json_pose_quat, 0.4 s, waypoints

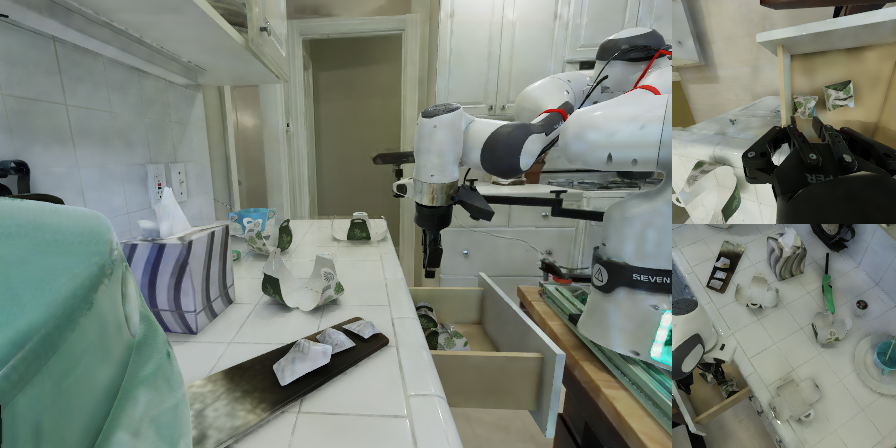R 301 -166 190, -1 -24 -97, 3 97 -24, 36. Camera 428 550 450, 11 -97 -21, -99 -11 -2
{"arm": {"position": [0.301, -0.166, 0.190], "rotation": [0.004, -0.016, -0.993, 0.119], "gripper": 0.036}}

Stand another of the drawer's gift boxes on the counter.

{"arm": {"position": [0.306, -0.163, 0.107], "rotation": [0.008, -0.025, -0.992, 0.122]}}
